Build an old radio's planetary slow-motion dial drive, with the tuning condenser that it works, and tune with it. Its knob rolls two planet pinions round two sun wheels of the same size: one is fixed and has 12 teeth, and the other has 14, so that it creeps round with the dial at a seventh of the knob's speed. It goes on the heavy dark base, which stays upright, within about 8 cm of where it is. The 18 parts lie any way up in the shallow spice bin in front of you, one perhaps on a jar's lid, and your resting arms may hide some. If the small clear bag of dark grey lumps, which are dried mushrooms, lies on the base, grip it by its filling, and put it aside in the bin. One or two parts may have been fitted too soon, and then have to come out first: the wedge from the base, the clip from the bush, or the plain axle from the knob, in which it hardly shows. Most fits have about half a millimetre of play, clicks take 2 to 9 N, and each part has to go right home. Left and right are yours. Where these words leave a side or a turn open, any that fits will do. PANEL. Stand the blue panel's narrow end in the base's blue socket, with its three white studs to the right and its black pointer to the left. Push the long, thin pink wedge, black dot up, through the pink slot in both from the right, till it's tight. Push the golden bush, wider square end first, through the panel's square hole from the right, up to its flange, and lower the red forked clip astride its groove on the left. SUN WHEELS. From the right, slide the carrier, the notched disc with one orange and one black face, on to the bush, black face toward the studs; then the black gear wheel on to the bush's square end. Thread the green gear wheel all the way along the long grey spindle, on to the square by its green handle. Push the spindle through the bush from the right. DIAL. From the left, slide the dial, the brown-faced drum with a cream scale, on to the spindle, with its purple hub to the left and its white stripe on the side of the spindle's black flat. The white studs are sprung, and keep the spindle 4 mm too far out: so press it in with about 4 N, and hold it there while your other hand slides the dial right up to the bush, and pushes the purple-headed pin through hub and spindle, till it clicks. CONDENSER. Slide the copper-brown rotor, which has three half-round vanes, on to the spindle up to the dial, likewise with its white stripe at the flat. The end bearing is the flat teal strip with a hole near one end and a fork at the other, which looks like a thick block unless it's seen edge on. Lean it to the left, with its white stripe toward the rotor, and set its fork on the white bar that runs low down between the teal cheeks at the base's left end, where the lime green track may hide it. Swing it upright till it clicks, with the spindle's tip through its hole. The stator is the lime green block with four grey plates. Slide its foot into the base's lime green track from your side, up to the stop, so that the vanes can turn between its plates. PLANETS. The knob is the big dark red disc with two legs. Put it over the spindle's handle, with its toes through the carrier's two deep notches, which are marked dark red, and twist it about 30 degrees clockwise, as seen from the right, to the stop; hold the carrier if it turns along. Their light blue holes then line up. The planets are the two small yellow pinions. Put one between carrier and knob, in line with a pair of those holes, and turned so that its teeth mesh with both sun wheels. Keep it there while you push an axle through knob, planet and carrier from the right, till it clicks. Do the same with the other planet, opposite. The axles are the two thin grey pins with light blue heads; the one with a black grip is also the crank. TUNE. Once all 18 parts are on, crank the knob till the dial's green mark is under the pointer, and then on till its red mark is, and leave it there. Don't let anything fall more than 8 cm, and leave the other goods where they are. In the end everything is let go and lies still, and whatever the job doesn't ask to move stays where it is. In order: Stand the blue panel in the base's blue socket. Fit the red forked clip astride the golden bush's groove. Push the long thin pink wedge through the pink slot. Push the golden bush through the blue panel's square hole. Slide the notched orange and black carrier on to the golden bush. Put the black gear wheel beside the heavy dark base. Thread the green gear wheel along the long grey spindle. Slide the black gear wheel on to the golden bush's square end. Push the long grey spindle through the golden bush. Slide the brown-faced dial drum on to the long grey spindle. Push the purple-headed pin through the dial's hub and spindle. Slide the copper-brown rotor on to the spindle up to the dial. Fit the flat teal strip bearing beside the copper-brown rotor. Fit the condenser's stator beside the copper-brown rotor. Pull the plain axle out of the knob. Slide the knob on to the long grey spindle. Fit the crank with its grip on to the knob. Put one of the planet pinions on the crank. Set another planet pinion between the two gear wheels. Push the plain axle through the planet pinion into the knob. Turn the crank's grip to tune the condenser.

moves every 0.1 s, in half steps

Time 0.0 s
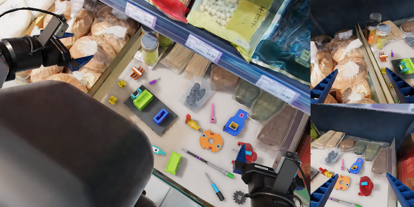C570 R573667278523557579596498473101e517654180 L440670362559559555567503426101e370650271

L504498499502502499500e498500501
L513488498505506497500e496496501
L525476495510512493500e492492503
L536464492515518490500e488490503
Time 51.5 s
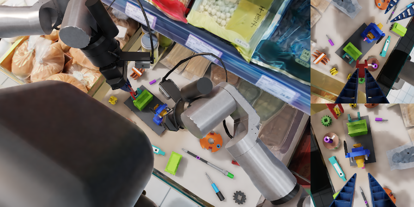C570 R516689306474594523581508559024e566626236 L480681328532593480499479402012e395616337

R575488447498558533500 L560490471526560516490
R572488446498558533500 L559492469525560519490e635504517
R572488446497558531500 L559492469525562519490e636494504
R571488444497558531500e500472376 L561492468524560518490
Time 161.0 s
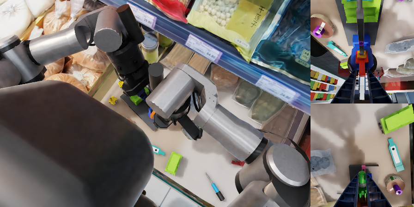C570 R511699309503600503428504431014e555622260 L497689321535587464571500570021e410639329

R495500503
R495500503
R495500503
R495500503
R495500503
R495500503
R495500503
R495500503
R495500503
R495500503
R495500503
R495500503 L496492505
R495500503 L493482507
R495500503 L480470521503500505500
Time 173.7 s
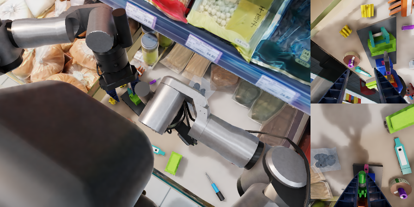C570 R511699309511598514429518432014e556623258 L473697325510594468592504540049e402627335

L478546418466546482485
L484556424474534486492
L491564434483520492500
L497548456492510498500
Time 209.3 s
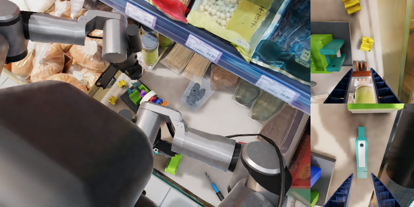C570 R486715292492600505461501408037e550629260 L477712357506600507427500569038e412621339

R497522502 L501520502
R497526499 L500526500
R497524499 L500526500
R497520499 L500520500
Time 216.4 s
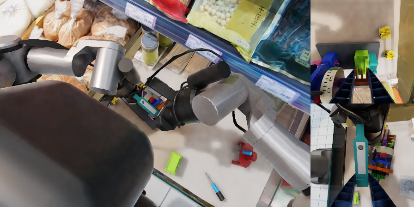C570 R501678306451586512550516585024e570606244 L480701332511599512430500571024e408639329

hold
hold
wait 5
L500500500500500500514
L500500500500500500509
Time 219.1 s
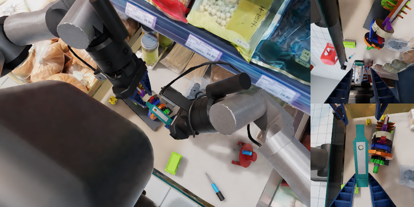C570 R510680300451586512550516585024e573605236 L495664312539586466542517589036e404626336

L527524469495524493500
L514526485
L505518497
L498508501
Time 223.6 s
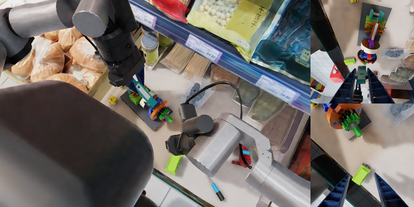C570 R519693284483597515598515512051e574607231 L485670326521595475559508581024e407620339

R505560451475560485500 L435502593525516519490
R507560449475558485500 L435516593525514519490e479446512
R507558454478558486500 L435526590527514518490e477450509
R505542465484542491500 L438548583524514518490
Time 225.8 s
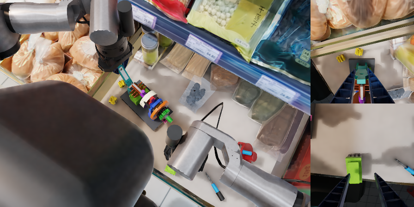C570 R521707273499600501592501460051e570620235 L469693351498600501570501571024e405617340

L502506496
L502508496
L504510495
L502506499
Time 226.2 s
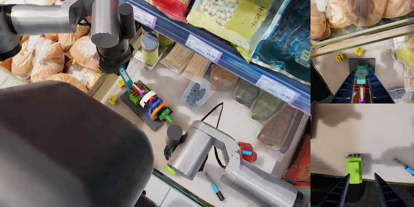C570 R521707273499600501592501460051e570620235 L469694350498600501570501571024e406618340

hold
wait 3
L504510495
L507518493
L509524489
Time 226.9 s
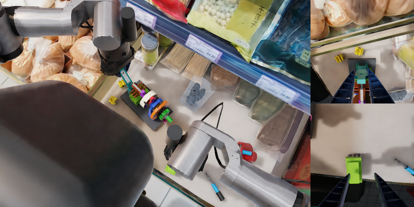C570 R521707273499600501592501460051e570620235 L470696350498600501570501571024e406619340

L509526489
L509526489
L508524490
L507518493
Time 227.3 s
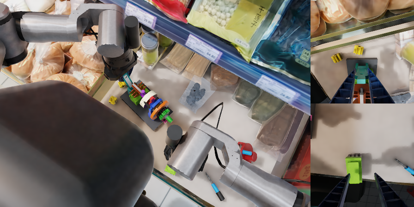C570 R521707273499600501592501460051e570620235 L472701348498600501570501571024e408622339

L505514494
L502506496
hold
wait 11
L502500496507500507490
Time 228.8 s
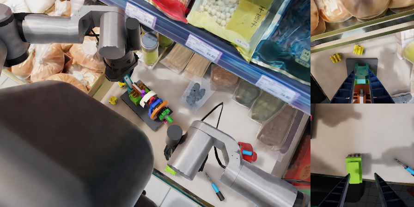C570 R521707273499600501592501460051e570620235 L472702347498600501570501571024e409623339

L505496494513500515490
L509494489517502518490
L509494489517502518490
L509496489517502518490
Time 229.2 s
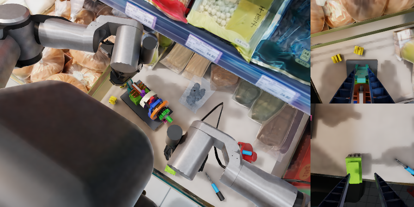C570 R521707273499600501592501460051e570620235 L474701346484598515569501572024e420623338

L511496488517502518490
L511496488518502519490e567478498
L511498488518502519490e570472496
L511498488517504518490
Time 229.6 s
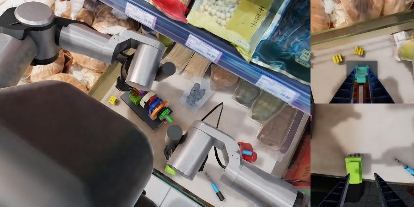C570 R521707273499600501592501460051e570620235 L476700344471592528569500572024e433620337

L511500488517502518490
L511500488517500518490
L511500488516502516490e565480478
L507502493508502509490e539476490
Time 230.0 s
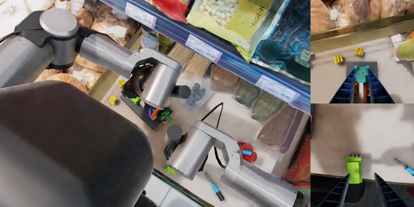C570 R521707273499600501592501460051e570620235 L477700342461584538570500572024e445619333

L503502498
hold
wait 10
R487506502
R476512504
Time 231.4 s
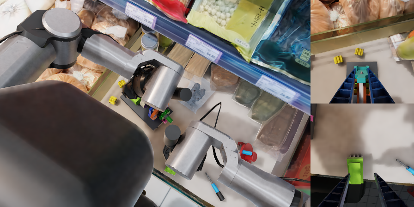C570 R519708274500600501592501460051e569621236 L478700342460583539570500572024e446618333

R472526502
R477536501 Le512468504
R486538497 Le515460504
R495534496
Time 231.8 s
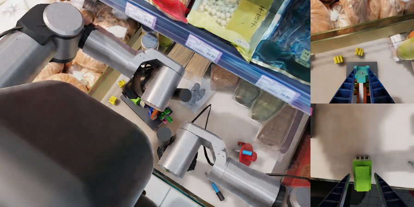C570 R516715274500600501592501460051e566626238 L478700342460583539570500572024e448614333

R501526497
R498518497
R499508498499500498460 L501502497499500498514e508476502
R499504498497500499460 L501502497499500498509e508476502
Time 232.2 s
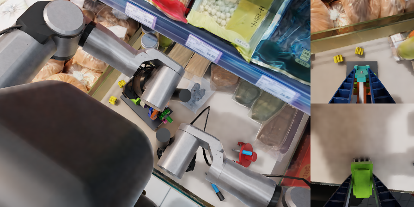C570 R516718274500600500592500460038e565628238 L478700341461584538570500572029e449612333

R500500500500500500464 L500500500500502500506
R500500500500500500463
R500500500500500500463
hold
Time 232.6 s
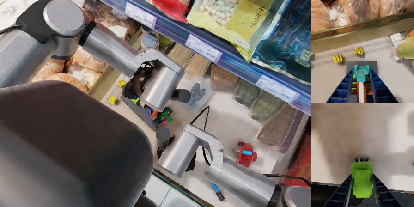C570 R516718274500600500592500460038e565628239 L478700341461584538570500571032e449611333

hold
hold
hold
hold
R499492498 L498490501
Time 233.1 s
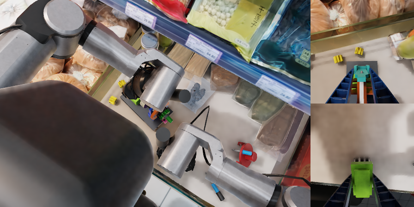C570 R516717274500600500592500460038e565627239 L478700341461584538570500571032e449610333

R498482497 L498478501
R495452496502500503490 L501454502
R492426498502502506490 L503436501e502440506
R488422528509514530490 L509426496490504490500e476422519
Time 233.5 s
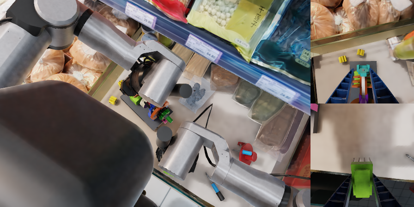C570 R513707273493600500591507458038e568623236 L478690341462585537570501571032e446602335

R483428557516528552490 L511424495482512481500
R493438565516536559490 L515440487466518468517
R492446563514536560490e514492418 L520458477455524458517
R495450564513536559490e502510428 L516466477454524454509
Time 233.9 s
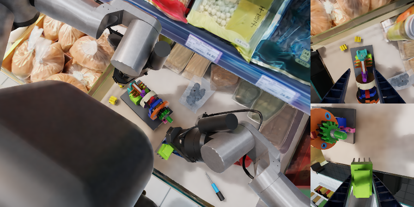C570 R508693286452586517566549443038e573617221 L481679337490598515581499558048e427592342

R491450562514536560490 L515468475454524454500
R494450562513536561490 L513464477455522456500
R493452561513536561490 L514462478456522453500
R490452563513536561490 L515458483462522448500
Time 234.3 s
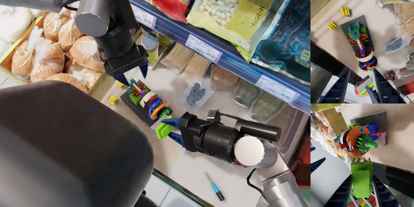C570 R505681300426554541521576439038e570625212 L485671331525595481589485542048e403594342

R487452559512534564490 L511454488467520445500
R487450562514534563490 L509446492477518441500e409536473
R487450559512534564490 L505442497486512437500e411536466
R487448559512534564490e410600489 L515454490492510442500
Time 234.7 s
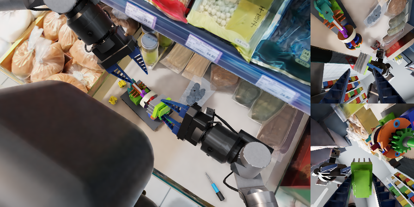C570 R502670313423512563470580448038e558642208 L488659328559571462581451533048e386600337

R488448561514534563490e396598496 L524474486495506450500
R489456558516532562490 L523496484496504473500
R489468556513530559490 L517516486
R494500531506518534490 L513510494
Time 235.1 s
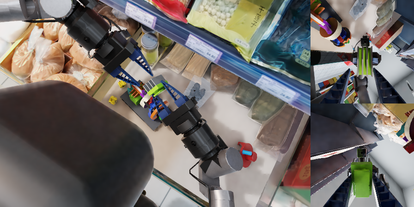C570 R500662325441477577431563466038e538658210 L493658326569560459572439533048e383605335

R498528508502506513490 L505504497
R504522502
R501504502
R501494502
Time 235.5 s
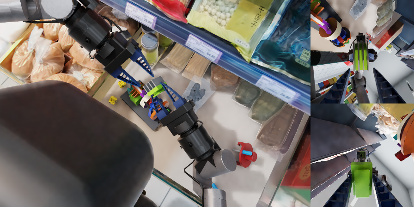C570 R500666325443475578428561467038e534660211 L493658326569560459572439533048e383605335

R501496502
R501496502
R503496501
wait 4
L507506495
L513510494
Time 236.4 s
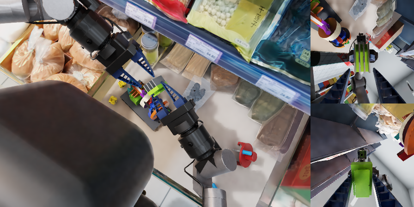C570 R500666325443474578428561467038e534660211 L494659325569560459572439532048e384606335

L515512490
L516512492
L512512492
L510510493
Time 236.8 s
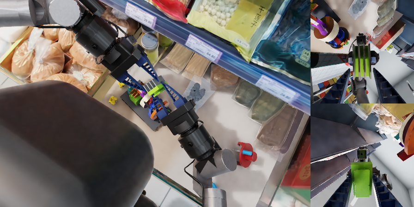C570 R500666325443474578428561467038e534660211 L497661323569560459572439532048e386608336

L506504498500500500460
L502500499500500500460
L498500501500500500466
L498502501500500500466
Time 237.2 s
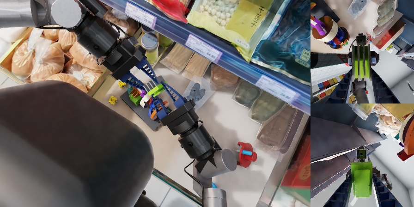C570 R500666325443474578428561467038e534660211 L497662323569560459572439532036e386608336

L498502501500500500466
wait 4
R500500500500500500514
R500500500500500500512
R500500500500500500509
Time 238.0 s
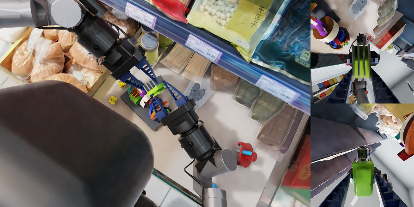C570 R500665325443474578427561468048e534660211 L497662323569560459572439532036e386608336

hold
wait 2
R504504492
R510506483
R528514466500500493500
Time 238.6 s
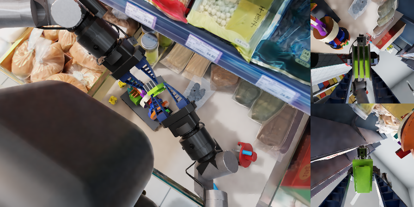C570 R502666323442474578428562467049e535660210 L497662323569560459572439532036e386608336

R541520453502500489500
R548524457505496461500 L503482501501498497490
R552530467508494434500 L504468499501496497490
R557520473513492423474 L482474491512506504490
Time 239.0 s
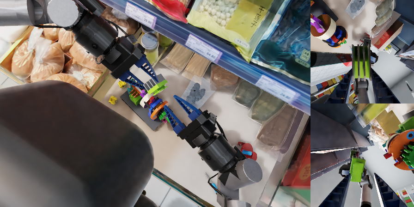C570 R511672314434492574455584469042e544654204 L497659323569561461572438531036e385606336

R554520476513492423474 L458488480522516511490
R552518477514488425486e549456483 L438530477529528521490
R551518475513486426500e541458486 L425566476532538529490
R552514477514482428500 L422576474531540532490
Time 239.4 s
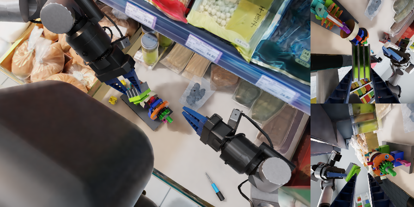C570 R522677309431524569510597476023e555644201 L483667318548579463586448501036e385600336

R552516477514478428500 L423574472532540529490
R550518478515474429500 L428578476537538526490e516514506
R549518476513470431500 L433582480543538524490e520524508
R551518475512466432500 L453576488551536514490
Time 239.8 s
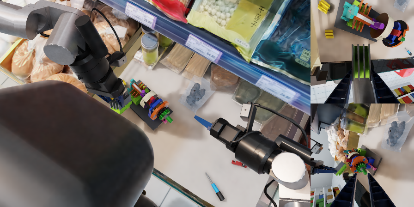C570 R533681304439553559561579493023e564633200 L468684316524595482588471463036e389603338

R549516476510464433500 L470572499555536506490
R551518475507462435500 L488564508558532497490
R550518473504460435500e518466509 L501558512558528489490
R551518475500458437500e517472515 L505556511556526486490
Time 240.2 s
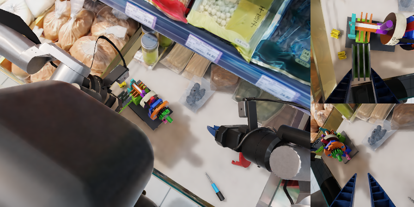C570 R543686299454575548588545515023e568625202 L467695320526595516578489439036e393611338

R549516476500454440500 L506556508551524487490e497598468
R554518476494452441500 L503546501530514491490e493572471
R553520471488450443500 L500534493509504496490
R555518474483448446500 L499516498
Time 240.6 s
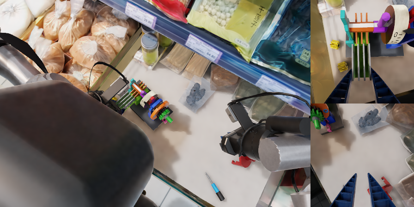C570 R555690293477592531588506546023e572620207 L468703322536586536570500429036e392625334

R554520473478446450500 L498506497
R556520476471446457500
R557522473466448460500
R557520478465450463500
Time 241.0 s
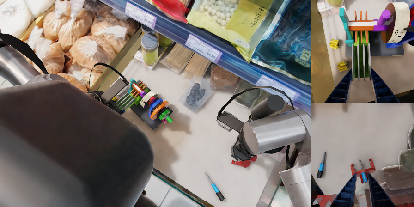C570 R568695286504600506562493578023e573618218 L468704321536586536570500429036e392625333

R552522474462452465500
R534522486475470478500
R515524494489486491500
R508514494497494495500
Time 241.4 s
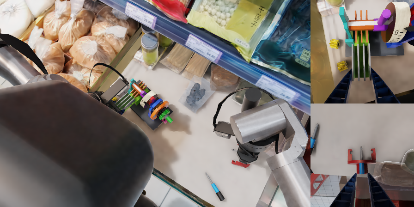C570 R576699282522597491541500591023e572620227 L468704321535586536571500429036e392625333

R501506497e503492501
hold
hold
hold
